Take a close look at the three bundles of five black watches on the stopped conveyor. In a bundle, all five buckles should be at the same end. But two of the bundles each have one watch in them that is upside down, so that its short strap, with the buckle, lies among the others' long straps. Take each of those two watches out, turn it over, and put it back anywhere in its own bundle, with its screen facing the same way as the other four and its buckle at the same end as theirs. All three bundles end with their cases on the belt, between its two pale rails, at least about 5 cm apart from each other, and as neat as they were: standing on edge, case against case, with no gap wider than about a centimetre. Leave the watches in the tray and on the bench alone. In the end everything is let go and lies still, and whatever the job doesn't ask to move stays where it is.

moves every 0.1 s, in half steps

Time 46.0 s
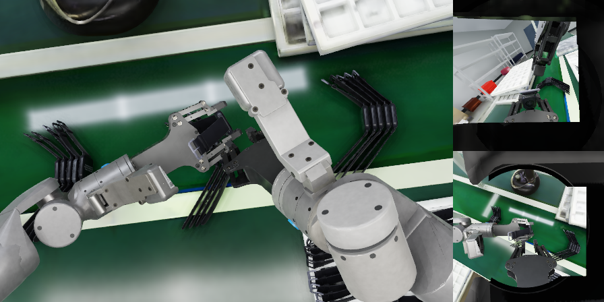C577 R493648285460576551584508554023e586630224 L488664298585507553547535419037e395610211

R532502474499506496500 L501502496453498470490
R510510493e527476507 L499502498447496468490
R498518507e522470516 L498504499422492455490
R498518515 L499500496418494449490
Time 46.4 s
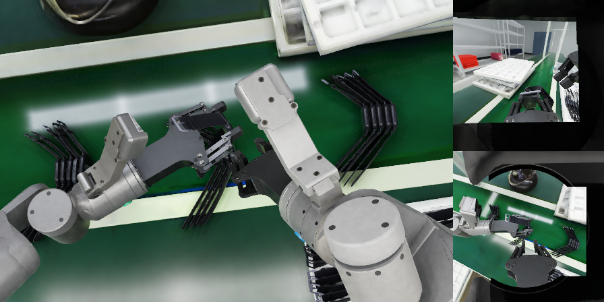C577 R494651283461577551585508553024e591627225 L488664298585507553553477418037e394612209

R496518514 L499500496417494448490e496528478
R493518512e507478515 L498500499423494452490e498528478
R492516509e510472518 L496500499438494460490
R502512512 L496500501448494467490
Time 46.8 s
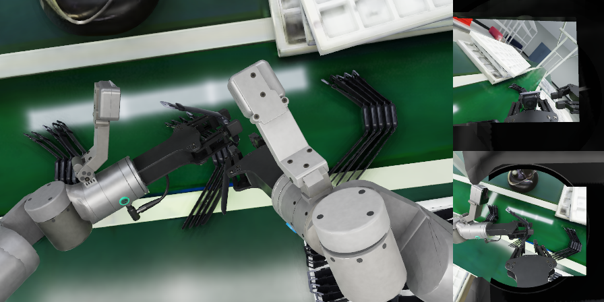C577 R492654286461577551585508553024e592624227 L489664298585507552539424448037e394616206

R500512508 L496502499452494471490
R498512509 L498502499452496471490
R496512507e502486512 L498502499449496469490
R497510503e503482511 L498502501464496477490
